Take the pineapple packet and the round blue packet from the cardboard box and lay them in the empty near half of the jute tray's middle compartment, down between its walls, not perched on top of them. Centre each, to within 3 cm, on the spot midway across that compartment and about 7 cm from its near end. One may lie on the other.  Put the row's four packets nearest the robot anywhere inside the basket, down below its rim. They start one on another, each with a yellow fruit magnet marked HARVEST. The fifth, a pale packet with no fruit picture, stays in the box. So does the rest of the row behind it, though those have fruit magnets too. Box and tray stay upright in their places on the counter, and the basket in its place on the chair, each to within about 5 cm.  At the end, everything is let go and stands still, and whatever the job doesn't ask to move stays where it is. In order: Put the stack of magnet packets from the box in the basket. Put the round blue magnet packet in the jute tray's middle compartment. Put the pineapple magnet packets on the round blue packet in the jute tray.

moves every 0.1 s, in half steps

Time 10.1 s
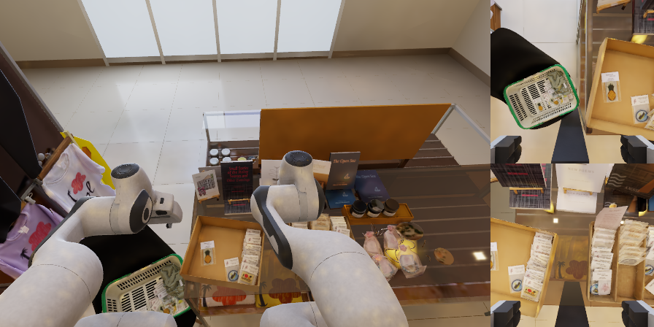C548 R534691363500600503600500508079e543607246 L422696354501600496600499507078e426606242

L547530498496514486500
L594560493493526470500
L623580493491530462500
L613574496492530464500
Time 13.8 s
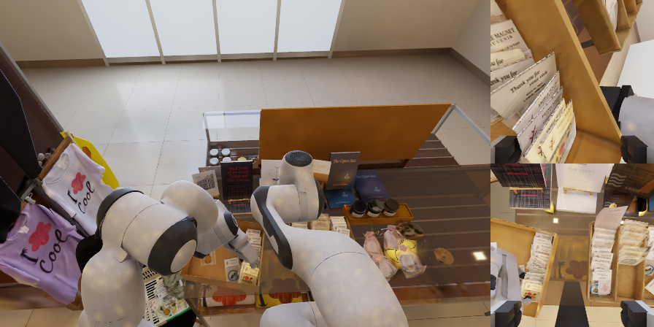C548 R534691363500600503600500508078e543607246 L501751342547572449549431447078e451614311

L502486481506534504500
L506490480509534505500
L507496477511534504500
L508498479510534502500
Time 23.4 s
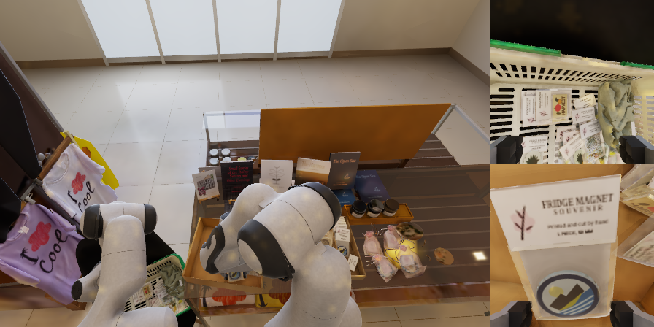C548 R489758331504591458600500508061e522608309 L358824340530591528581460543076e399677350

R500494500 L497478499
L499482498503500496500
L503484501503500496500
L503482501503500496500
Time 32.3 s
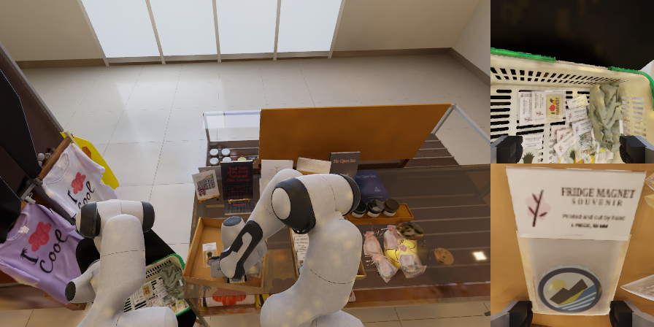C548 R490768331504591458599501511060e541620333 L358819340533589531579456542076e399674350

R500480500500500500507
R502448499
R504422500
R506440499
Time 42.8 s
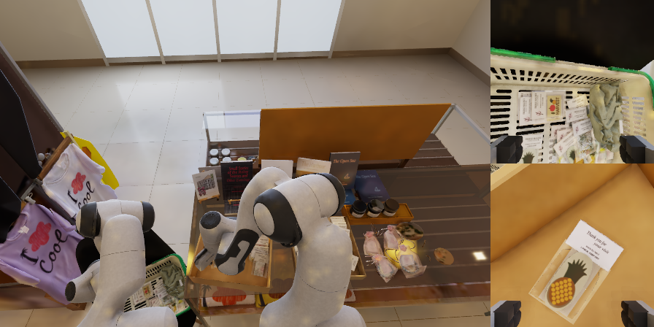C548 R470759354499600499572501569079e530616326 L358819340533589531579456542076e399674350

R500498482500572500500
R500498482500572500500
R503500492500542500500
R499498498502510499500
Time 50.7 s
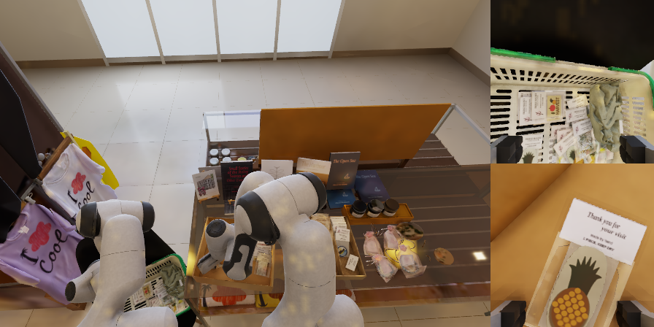C548 R474769352499600500578501563071e521621330 L358819340533589531579456542076e399674350

R500492500
R500482500
R500448500
R504420498
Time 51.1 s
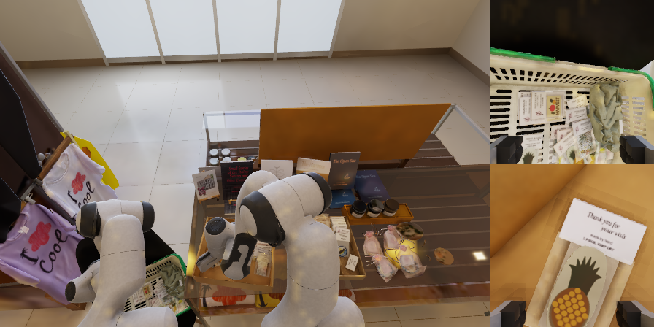C548 R473763353498600500578501563071e524618328 L358819340533589531579456542076e399674350

R505438497
R506478495
R500508496
R500504500
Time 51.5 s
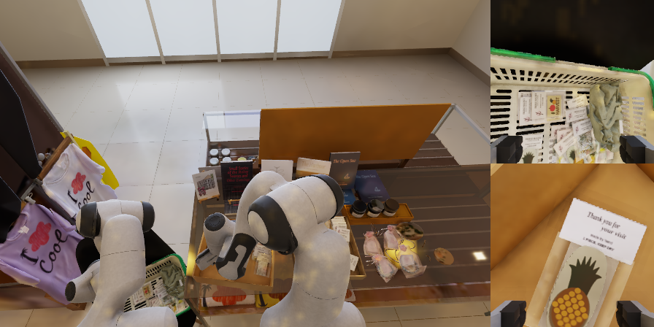C548 R474759352499600499578501563071e527614322 L358819340533589531579456542076e399674350

hold
hold
hold
hold
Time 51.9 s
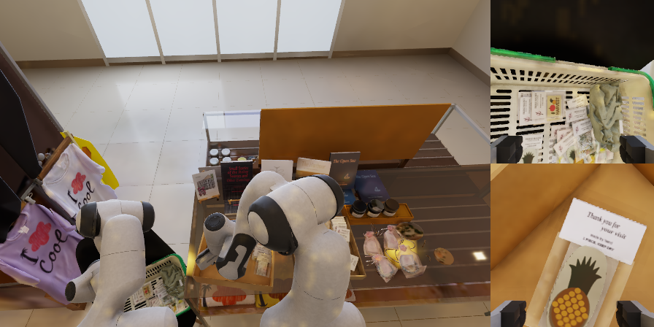C548 R474758352499600500578501563071e528613320 L358819340533589531579456542076e399674350

hold
R512460501496500497500
R522420505494502496500
R557404504492504493500
R579420494490504493500
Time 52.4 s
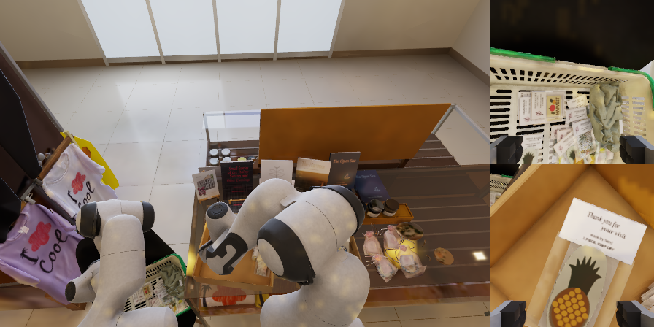C548 R481744353503600496579500561071e530605304 L358819340533589531579456542076e399674350

R606456486487504495500
R626474490486506498500e463486385
R643484488487506495500
R634492490488506497500
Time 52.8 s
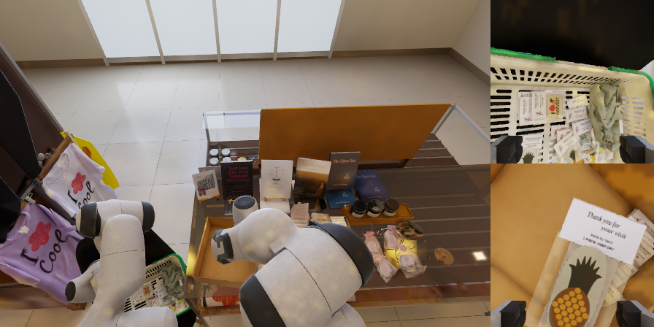C548 R507739351507599486582502557071e524602282 L358819340533589531579456542076e399674350

R626494490489506496500
R631492492489506496500
R631492492491504495500
R626494491490504493500
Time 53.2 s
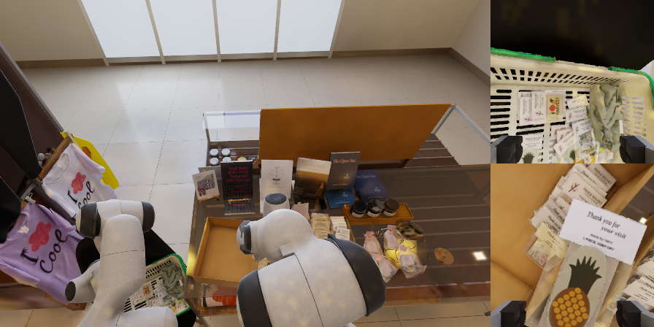C548 R533738348509597479585504553071e525602279 L358819340533589531579456542076e399674350

R625496492491504495500
R623498493491504495500e530496526
R624498495493506494500e537496531
R624502495495506494500
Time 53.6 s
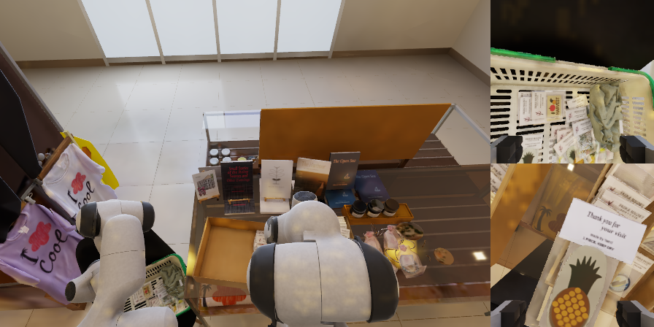C548 R559737346512596473587503548071e530601284 L358819340533589531579456542076e399674350

R624502495495506494500
R623502493495504494500
R598524496487504491500
R574544498480502490500
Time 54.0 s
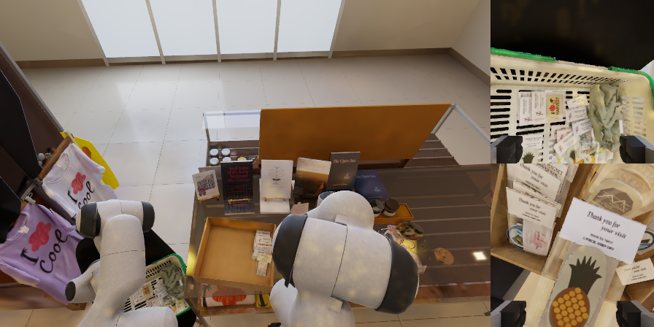C548 R581740344516592466589501545071e541602292 L358819340533589531579456542076e399674350

R532564503474500486500
R516566506473500484500
R501554506481498489500
R499542507491500495500
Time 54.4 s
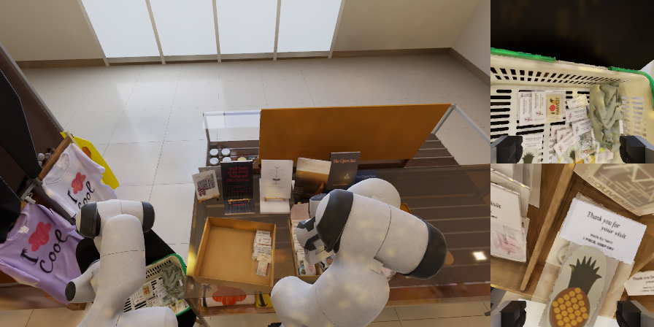C548 R583752344523584452589501545071e561608306 L358819340533589531579456542076e399674350

R505530502
R504528498
R499520503500498500514
R502508504500500500508
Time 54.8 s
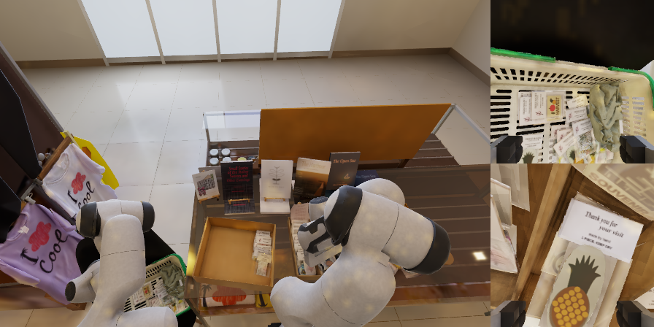C548 R584756344523584451590501545074e566611309 L358819340533589531579456542076e399674350

R502500504500500500507
hold
hold
hold
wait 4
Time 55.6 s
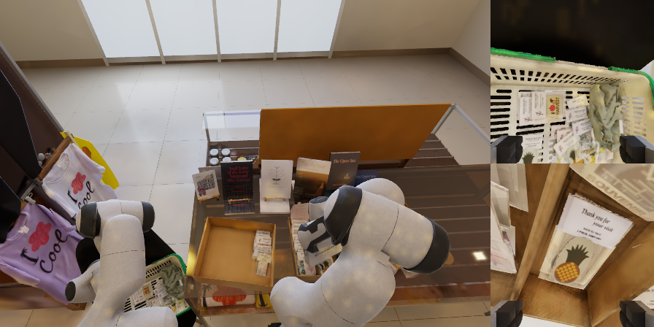C548 R584756344524584451589501545076e564610308 L358819340533589531579456542076e399674350

R488460508507510501500
R474420515512522501500
R430412515516528501500
R390440510516530501500
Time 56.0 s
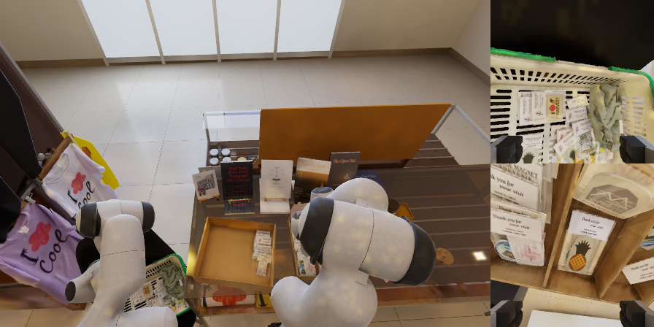C548 R575743347515588455596498529076e550604300 L358819340533589531579456542076e399674350

R364484511518530505500
R369494513517530503500
R366500512515530504500
R364500511514530502500
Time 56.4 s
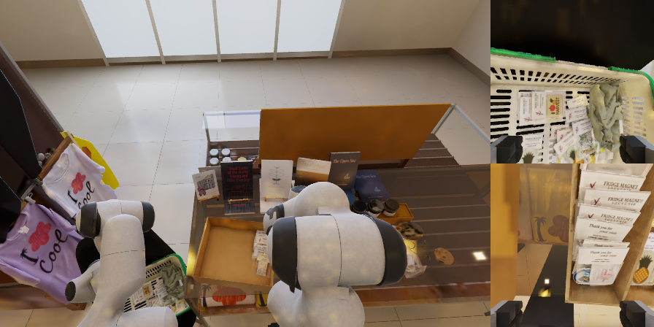C548 R547742350504593464600499507076e536602295 L358819340533589531579456542076e399674350

R367498514516528501500
R370500510516528501500
R401524507512522501500
R433548503507514501500
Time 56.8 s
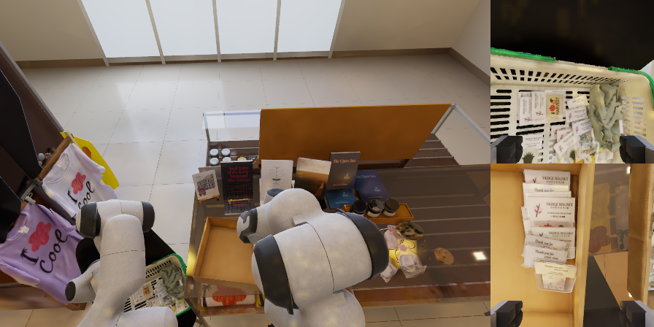C548 R523744352498596473600500490076e532603294 L358819340533589531579456542076e399674350

R473564504503506501500
R494562505
R502540504
R495524503
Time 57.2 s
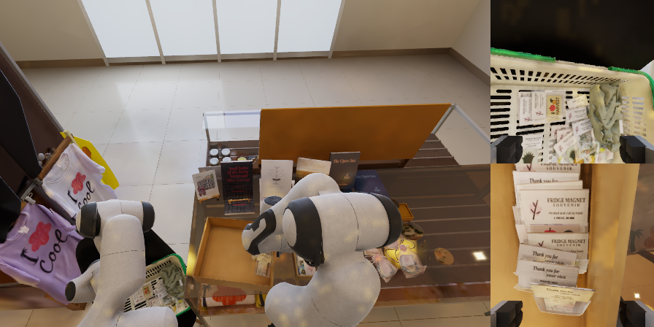C548 R521755353496596473599501489076e545607310 L358819340533589531579456542076e399674350

R478508504
R469502504
R464500504e486504509
R463500502e486502509
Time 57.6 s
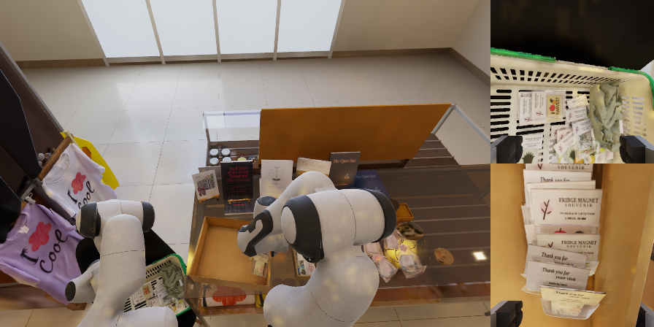C548 R514755353497596474599500489076e544608313 L358819340533589531579456542076e399674350

R461500503
R464500504
R472502502
R477500502
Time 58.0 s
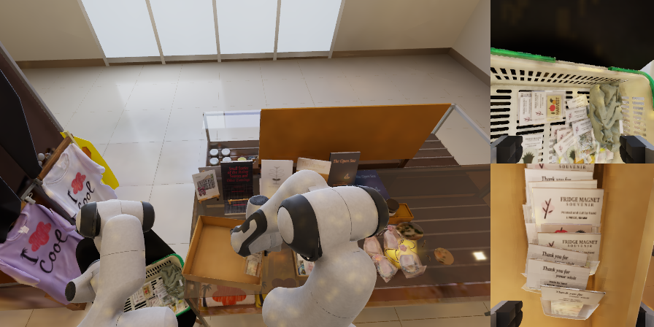C548 R508755354496596474599501489077e543608314 L358819340533589531579456542076e399674350

R487500500
R496500500
R508488498
R517478499
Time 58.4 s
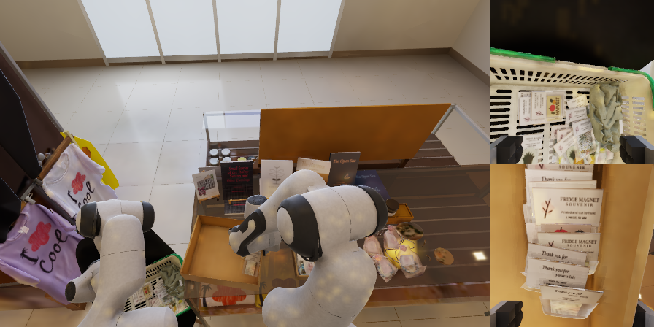C548 R508754354496596474599501489077e541608312 L358819340533589531579456542076e399674350

R519444498
R514420496
R506412493
R504420494
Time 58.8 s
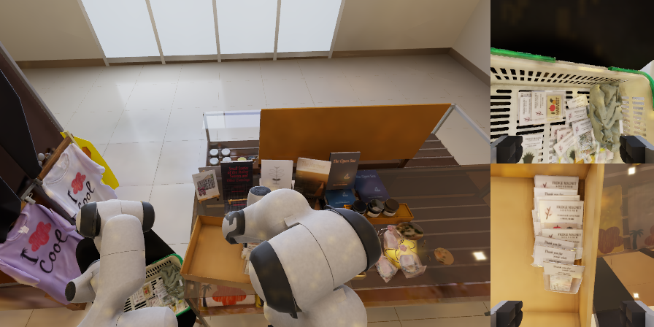C548 R510739354497597474599500489077e528602291 L358819340533589531579456542076e399674350

R503460496
R504488500
R504508498
R504504500
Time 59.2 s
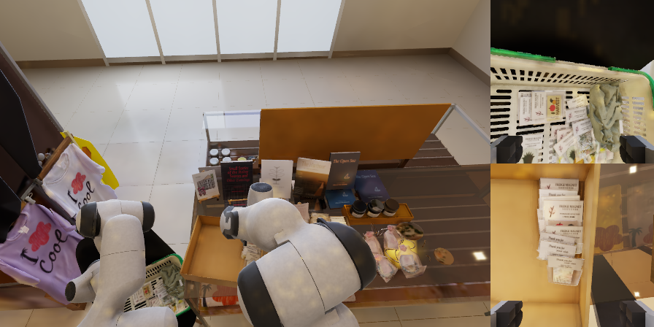C548 R510736354496596474599501489077e524602285 L358819340533589531579456542076e399674350

R504500500
hold
hold
hold
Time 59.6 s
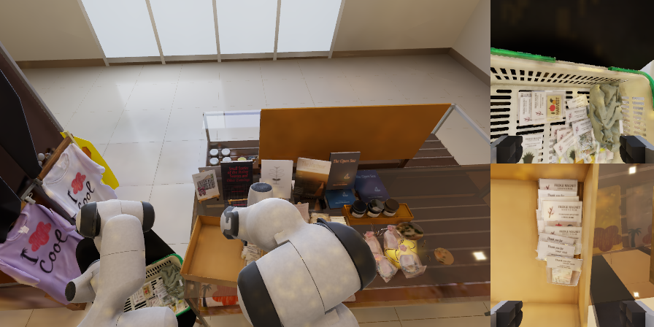C548 R510736354497596474599501489077e524602285 L358819340533589531579456542076e399674350

hold
hold
hold
hold
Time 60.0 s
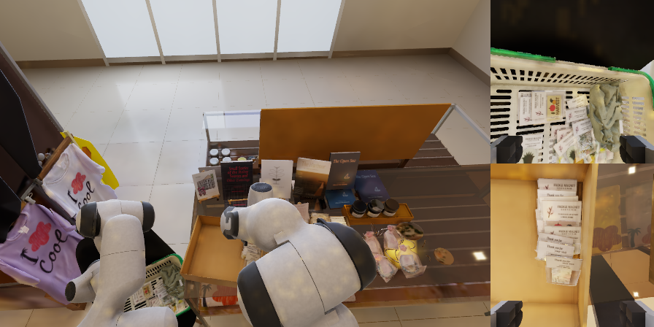C548 R510736354497596474599500489077e524602285 L358819340533589531579456542076e399674350

hold
hold
hold
hold
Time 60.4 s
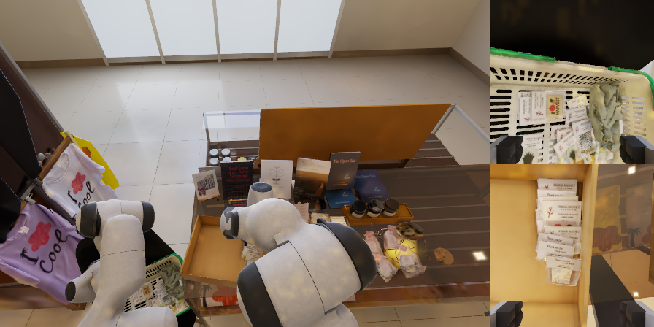C548 R510736354497596474599500489077e524602284 L358819340533589531579456542076e399674350

hold
hold
hold
hold
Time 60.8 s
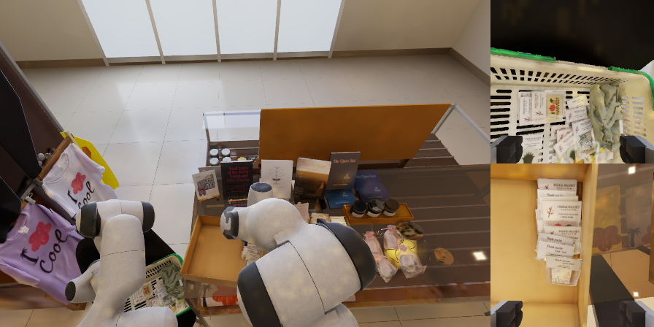C548 R510736354497596474599500489077e524602284 L358819340533589531579456542076e399674350

done
